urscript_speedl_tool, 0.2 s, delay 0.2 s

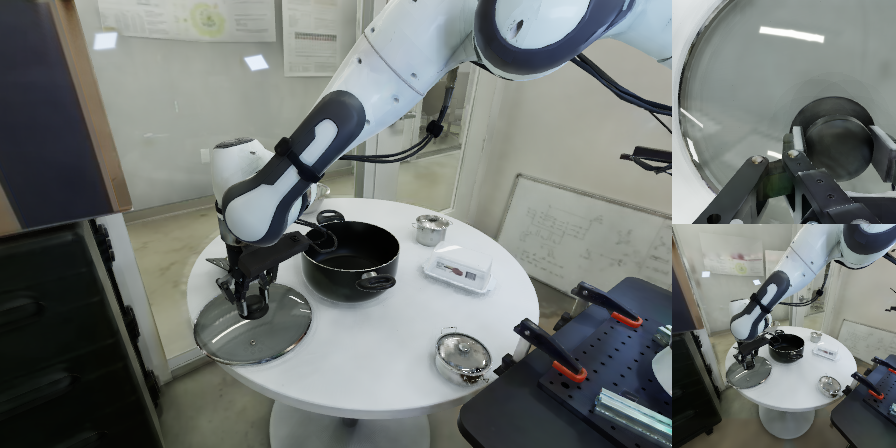R -165 474 554, 0 100 -1, -69 0 -72, 47. Camera 520, 1 45 89, 100 -2 0

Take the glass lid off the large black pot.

speedl(in_tool([0.000, 0.000, 0.000, 0.00, 0.00, 0.00]), a=5)
rq_move(237)
